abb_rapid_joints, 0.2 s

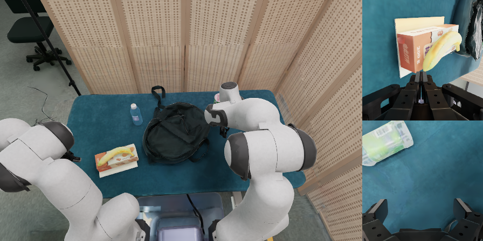R joints 21 9 -20 -131 -9 133 91, 494 -274 143, -12 -17 -98, -78 62 -1, 85. L joints 38 24 19 -119 -36 94 18, 328 525 132, 9 -77 -63, 20 -61 77, 1. Camera -106 -11 1138, 56 0 -83, 0 -100 0
T_ROB_R: MoveAbsJ [21.1,9.3,-20.0,-131.5,-9.4,132.6,91.2], vmax, fine, tool0;
T_ROB_R: g_MoveTo 85.0;
T_ROB_L: MoveAbsJ [38.1,23.8,19.2,-118.9,-35.8,94.2,18.5], vmax, fine, tool0;
T_ROB_L: g_MoveTo 1.5;

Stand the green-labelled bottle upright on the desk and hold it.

T_ROB_R: MoveAbsJ [17.1,15.7,-23.6,-125.6,-1.1,129.2,102.6], vmax, fine, tool0;
T_ROB_L: g_MoveTo 0.5;
